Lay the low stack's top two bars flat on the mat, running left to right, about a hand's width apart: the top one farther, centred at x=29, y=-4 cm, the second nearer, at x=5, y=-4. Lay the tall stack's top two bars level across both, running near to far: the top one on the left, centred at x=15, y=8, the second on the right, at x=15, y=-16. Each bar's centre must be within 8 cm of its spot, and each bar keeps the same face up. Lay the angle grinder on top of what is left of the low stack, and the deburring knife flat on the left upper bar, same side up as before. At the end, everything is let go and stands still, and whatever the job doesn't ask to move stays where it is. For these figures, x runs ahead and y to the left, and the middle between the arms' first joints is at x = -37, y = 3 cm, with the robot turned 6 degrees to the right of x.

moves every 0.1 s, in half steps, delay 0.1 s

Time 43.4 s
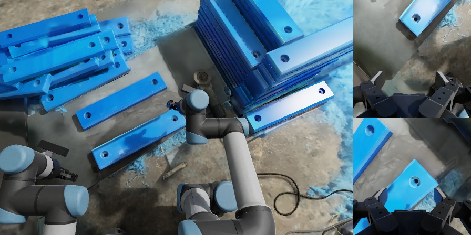C571 R507763354480596520595524478078 L396729276500600498595500467085

R636504589479436470500
R632534588484438473500
R627552585485440477500
R601574568488452484500
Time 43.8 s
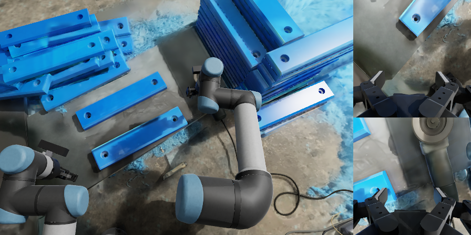C571 R532764371494600505598505517078 L396729276500600498595500467085

R582578556492460492500
R550566532495476497500
R535548519496484499500
R513526503498494498500
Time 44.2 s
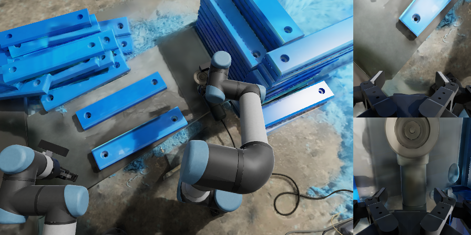C571 R545776382500600501592500539078 L396729276500600498595500467085

R506514499
R501506494
R501506494
R501506494
